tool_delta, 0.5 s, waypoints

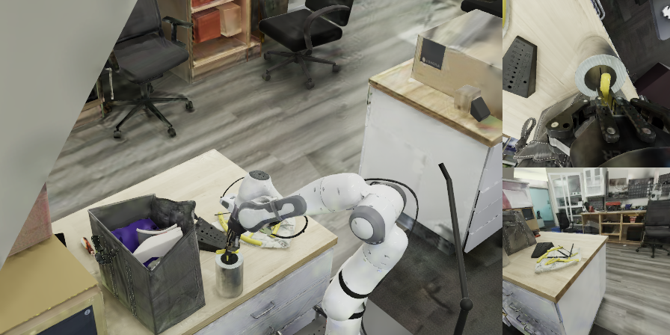R -59 1632 1735, -30 95 -3, 10 0 -99, 14. Camera 1827, 1 59 81, 100 -1 0

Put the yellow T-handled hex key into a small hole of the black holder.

R478452400500502501486
